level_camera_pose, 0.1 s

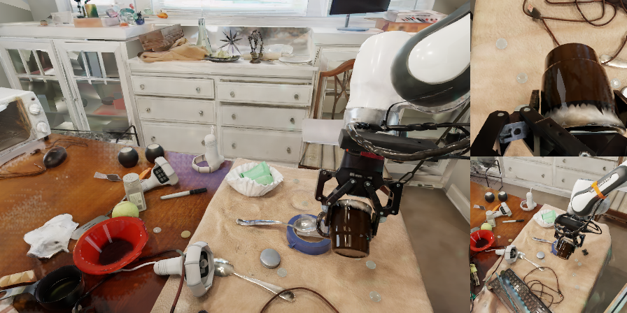R 211 377 365, -14 89 -43, -97 -4 24, 74. Camera 511, 0 52 86, 100 0 0
R553594341486589457403496524074

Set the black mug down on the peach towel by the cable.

R551594337475580445406492532033
